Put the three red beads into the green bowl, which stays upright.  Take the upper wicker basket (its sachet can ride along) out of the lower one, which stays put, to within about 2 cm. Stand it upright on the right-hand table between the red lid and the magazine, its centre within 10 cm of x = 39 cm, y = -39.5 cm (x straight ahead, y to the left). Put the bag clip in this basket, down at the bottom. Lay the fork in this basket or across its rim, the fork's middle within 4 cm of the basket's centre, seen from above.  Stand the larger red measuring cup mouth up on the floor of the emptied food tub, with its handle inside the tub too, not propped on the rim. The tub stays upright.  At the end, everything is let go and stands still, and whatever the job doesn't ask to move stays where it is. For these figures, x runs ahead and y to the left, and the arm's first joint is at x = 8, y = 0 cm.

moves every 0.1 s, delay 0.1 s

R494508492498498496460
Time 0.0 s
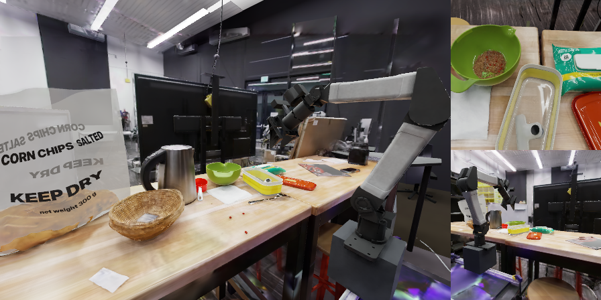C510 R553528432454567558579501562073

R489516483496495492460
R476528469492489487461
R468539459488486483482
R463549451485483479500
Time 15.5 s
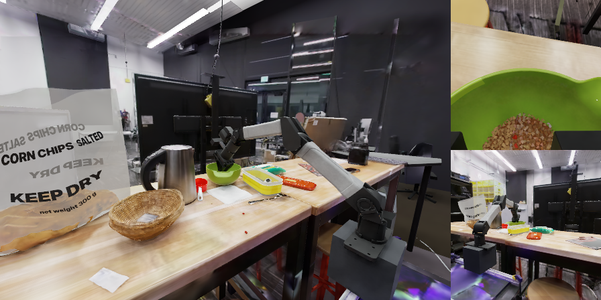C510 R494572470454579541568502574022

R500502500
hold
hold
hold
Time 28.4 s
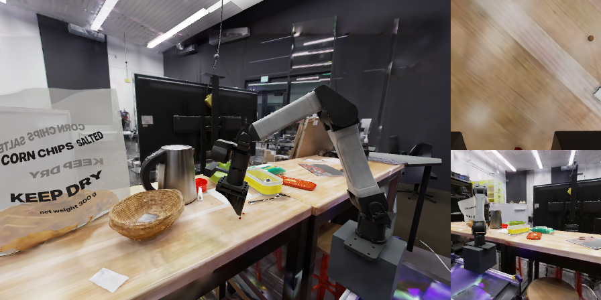C510 R514579384482598502521502598023

R498515500
R498514500
R498514500
R498514500
R498514500
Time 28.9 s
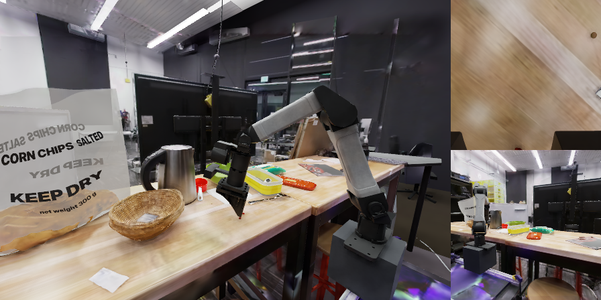C510 R514579384482598502521502598023

R499512500
R499507500
R499502500
hold
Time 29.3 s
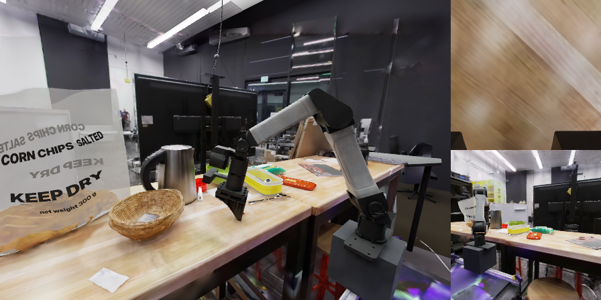C510 R514583383484599501520502598023

hold
hold
hold
hold
R501500501500500500477
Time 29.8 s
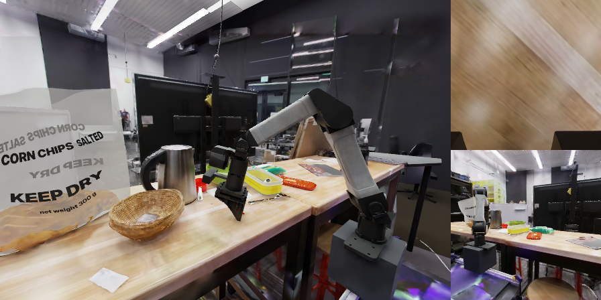C510 R514583383484599502520502598023

R500500501500500500477
R500500501500500500490
R500500501500500500493
R500500501500501500493
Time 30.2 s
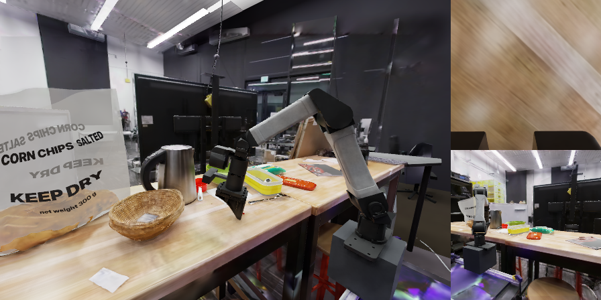C510 R514583383484599502520502598007

R500500501500501500493
R503488505
R505475510501501499493
R501463529503505503493
R494451549505509509493
R490448568507513513493
R489447577508514515493
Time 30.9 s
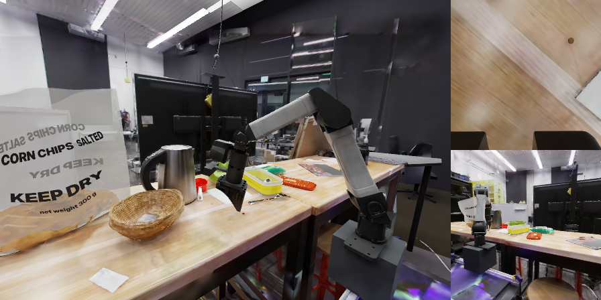C510 R513577392482598504525501597007

R489448577508514515493
R490451574508513515493
R491456572507512513493
R492464572505511510493
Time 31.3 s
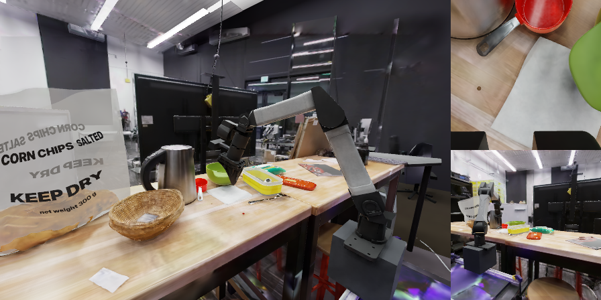C510 R508560421466592518544498590007

R487471577505512511493
R485476580506514512493
R485482576508515516493
R483485572509516519493
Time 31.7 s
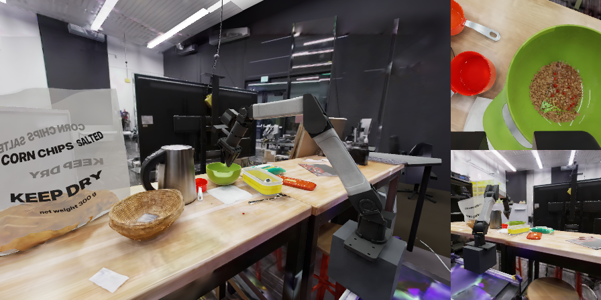C510 R503553445458585531556497583007

R484503558507514516493
R482516550506511513493
R483530537502506507493
R485537528500503503493
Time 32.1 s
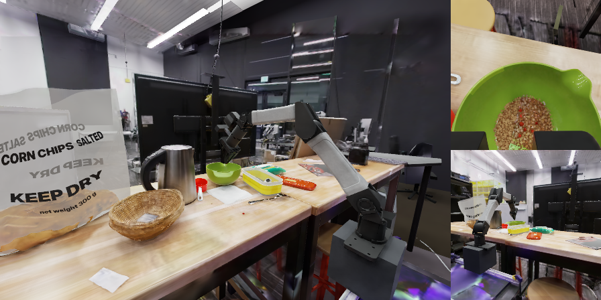C510 R500558464453578542567500574007

R485536522
R485530518500501502493
R487518515501501503493
R488508514501501504493
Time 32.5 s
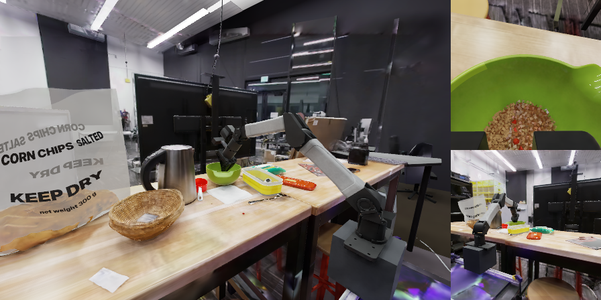C510 R496573468456580540567500574007

R492500510501501504493
R493497509501501504493
R496496507501501503493
R496497506501501503493
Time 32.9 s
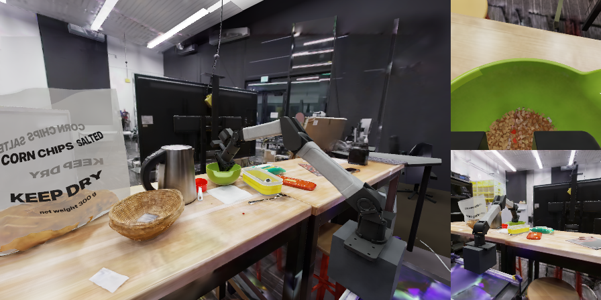C510 R495574469455580540567500574007

R497497506501501503493
R497497506
R498498505
R499498504
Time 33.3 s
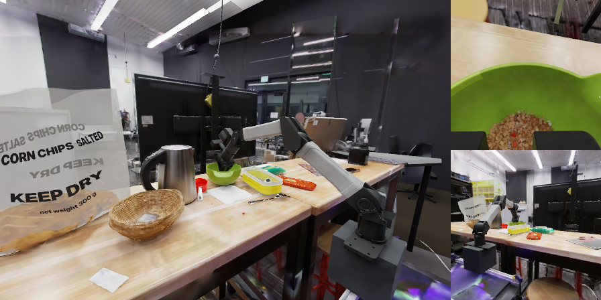C510 R495574470455579541567500574007

R499499504
R499499503
hold
R498499500
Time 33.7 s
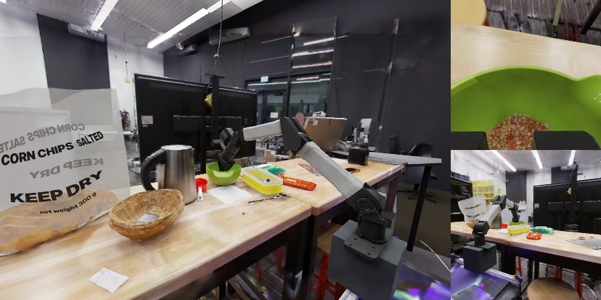C510 R495574471454579542568501573007

R498499499
R498498499
R499498499
hold
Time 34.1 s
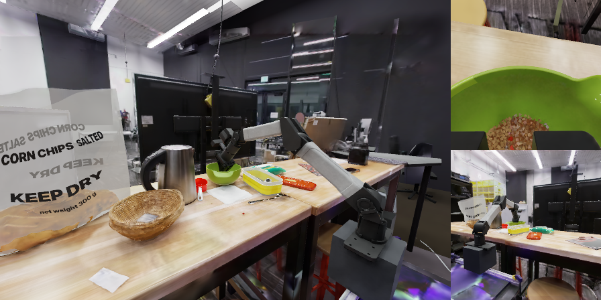C510 R495574471454579541568501573007

hold
R500499499500500500515
R500499499500500500515
R500499500500500500515
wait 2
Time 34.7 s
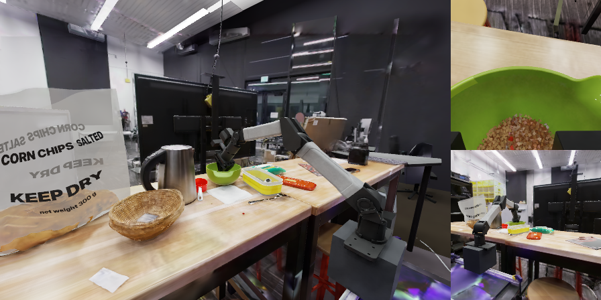C510 R495574471454578541568501573023

hold
R506487494499500499500
R512475489
R519460479498500498500
R524445471498500497500
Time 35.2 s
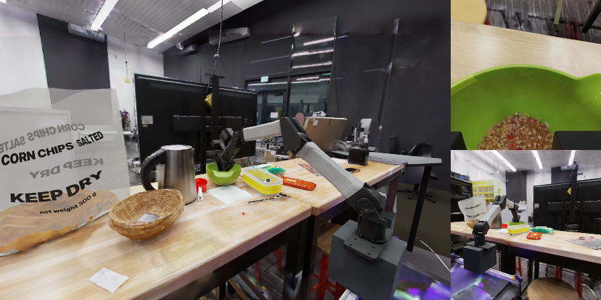C510 R496574470455579540568501573023

R526435461498497496500
R527435455497494493500
R524451444494489489500
R521469436492485485500
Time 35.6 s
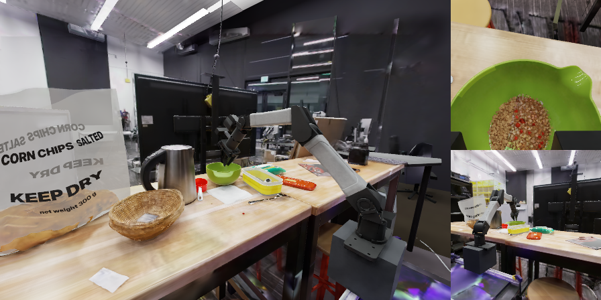C510 R502554461456581538566501575023

R518489426492484485500
R519499420493485486500
R523508413493487487500
R524512415494488488500
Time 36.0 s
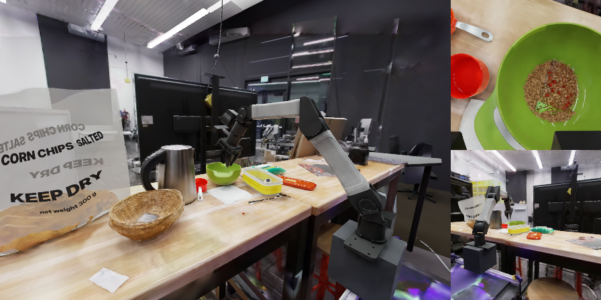C510 R506555437463590524553500584023

R525517418494488488500
R525520421493488487500
R523520426494488488500
R522519429494489488500
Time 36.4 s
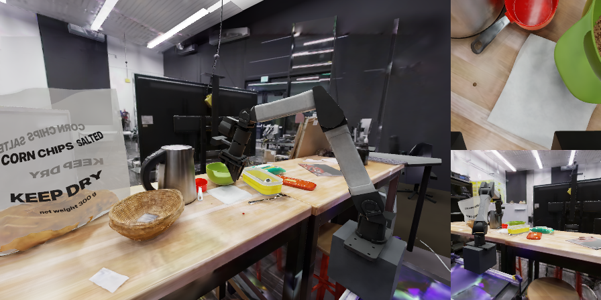C510 R512562413473595512541501591023

R521514441495491490500
R519509453497493492500
R516503468498495495500
R515500478499497496500
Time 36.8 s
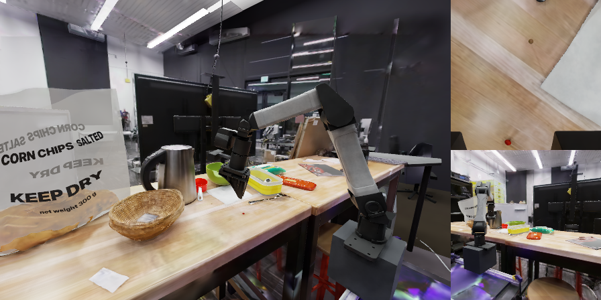C510 R516570393484599503529502596023

R513497487
R512495490500499498500
R511494492
R509493494
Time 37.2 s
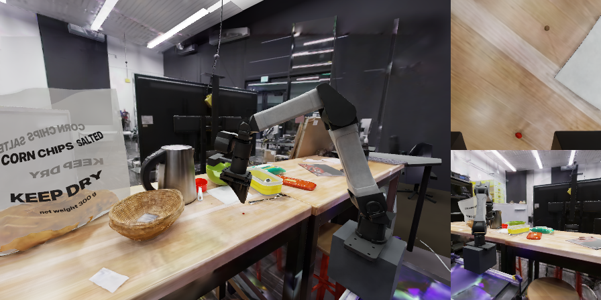C510 R517571391485599502529502596023

R509493496
R510493496
R510493496
R510493496
R508493497
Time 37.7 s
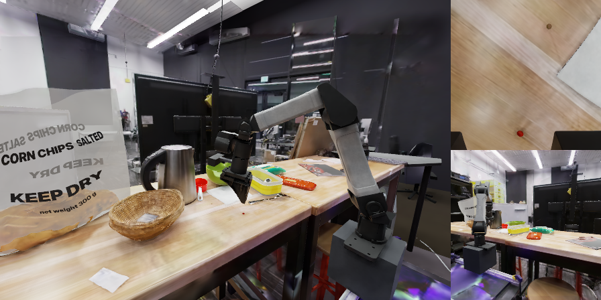C510 R518570390486599502528502596023

R505496498
R503500499
R502502500
R502502500
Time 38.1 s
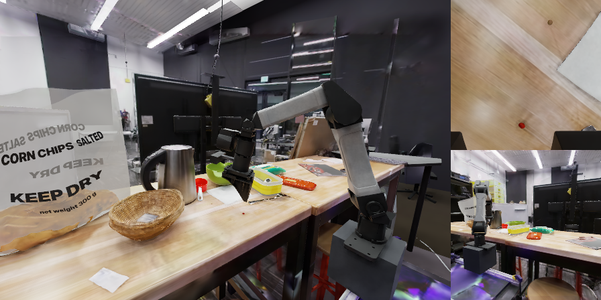C510 R519569389485599502528502596023

hold
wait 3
R491510504501500503500
R483520507502500505500
R483528508502500505500
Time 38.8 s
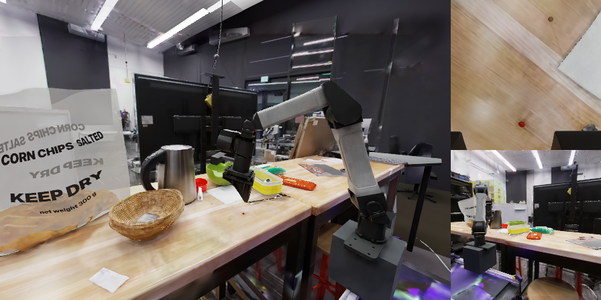C510 R520570389485599502528502596023

R485533508502500503500
R490532506501500500500
R494529505500500498500
R496523504
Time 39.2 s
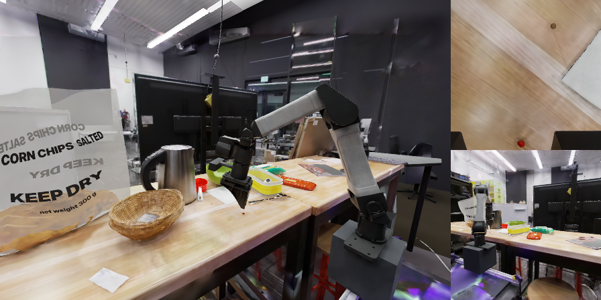C510 R517577390484599503528502596023

R497520504
R499519503500500498500
R500518503
R499515503
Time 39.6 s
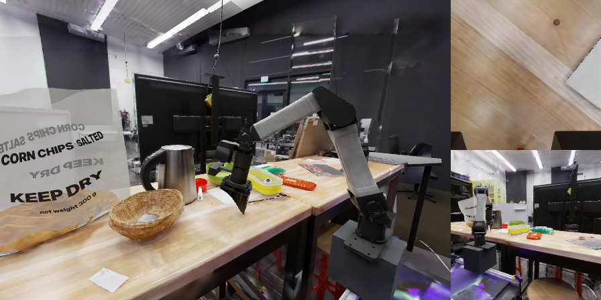C510 R518580390484599503528502596022

R499513503
R498512503
R498511503
R499511503
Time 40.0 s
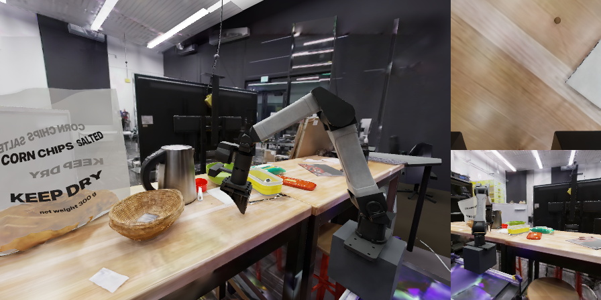C510 R518580390484599503528502596022

R499510502
R500506502
R499502502
hold
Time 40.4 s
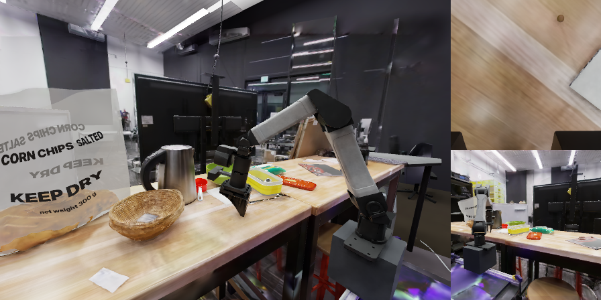C510 R518583390486599502528502596022

hold
R499500500500500500477
R499501501500500500477
R500501501500500500490
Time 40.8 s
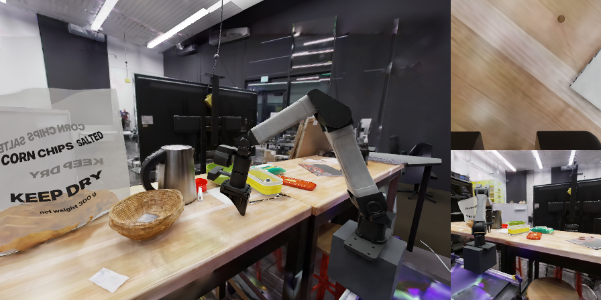C510 R517583390485599502528502596005

R500501501500500500495
R500501501500500500495
R500501501500500500495
R502489504
R504476508501500499495
R500464527503504503495
R493452545505507508495
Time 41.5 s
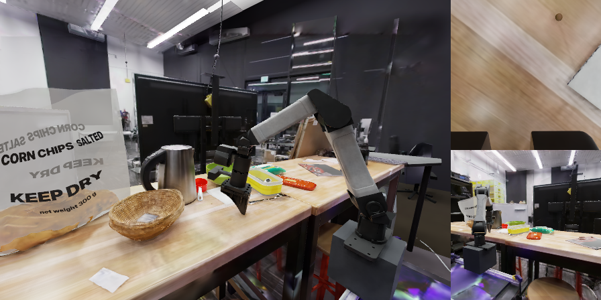C510 R518580392487599503529501596005

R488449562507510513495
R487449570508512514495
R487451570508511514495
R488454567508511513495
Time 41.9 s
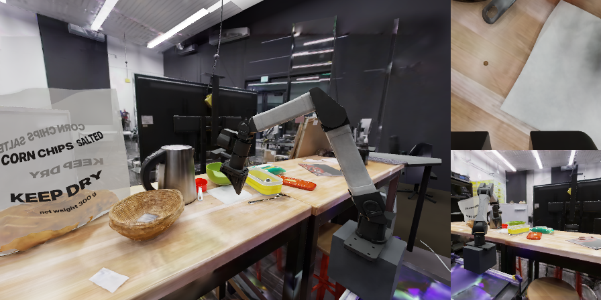C510 R512567414473595513543500590001

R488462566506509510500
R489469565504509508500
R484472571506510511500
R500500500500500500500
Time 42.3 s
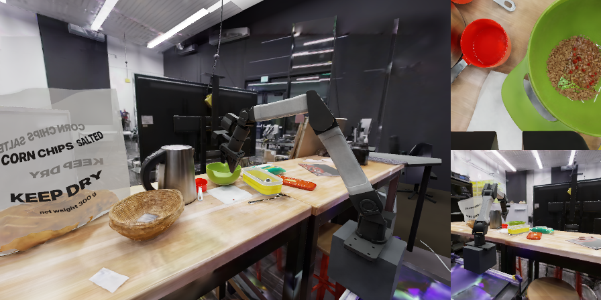C510 R507557436464590525553498585000

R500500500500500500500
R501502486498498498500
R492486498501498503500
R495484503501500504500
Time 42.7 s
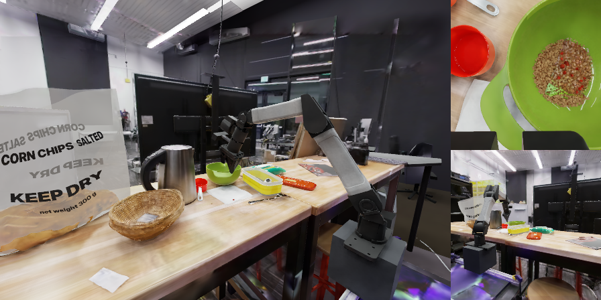C510 R507559439465590526555497584000

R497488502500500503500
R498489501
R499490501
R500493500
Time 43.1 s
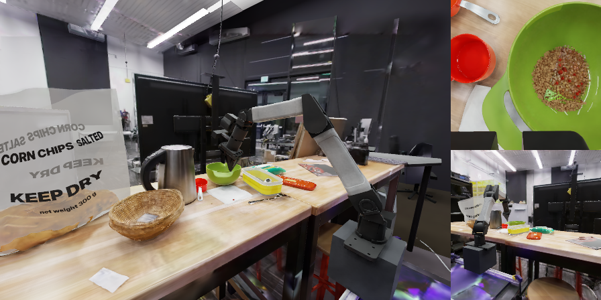C510 R506557440463589527555497584000

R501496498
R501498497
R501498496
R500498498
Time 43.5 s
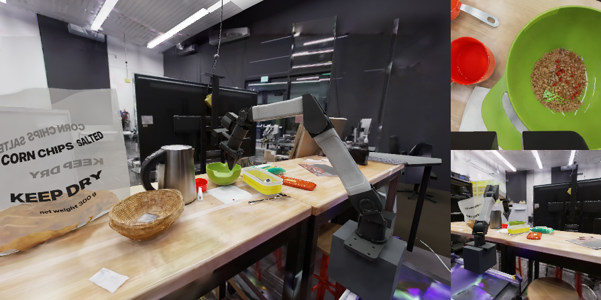C510 R506557440463589527555498584000

R499498499
R499498499
R499498500
hold
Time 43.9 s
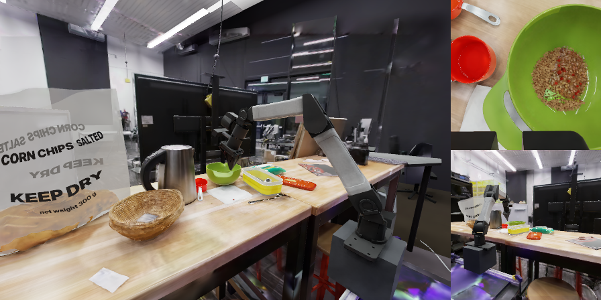C510 R506557440463589526555498584000

hold
R504504485496498494522
R509509471490497488522
R511519455487495484518
R510532442485494481500
R512541439486495482500
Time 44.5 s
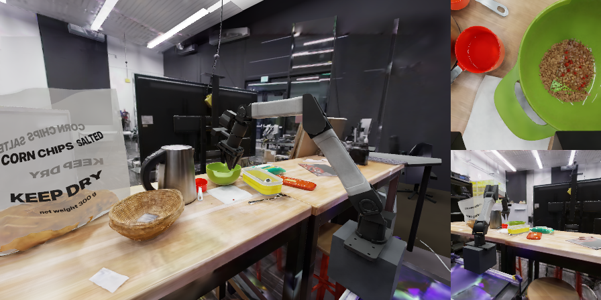C510 R507555433468592521552499585022

R513543445487496483500
R515536461490498486500
R512525475493499490500
R508519486496500494500
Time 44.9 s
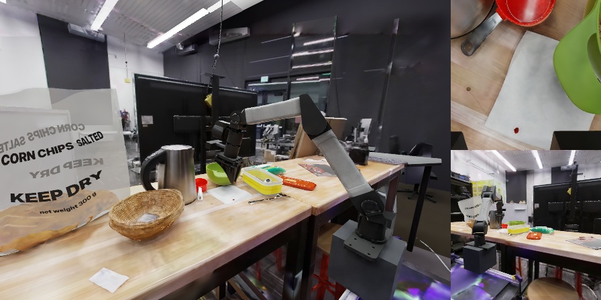C510 R509564417481598509547501589022

R507517489497500494500
R506515492497500495500
R504512494498499496500
R504512495498499497500
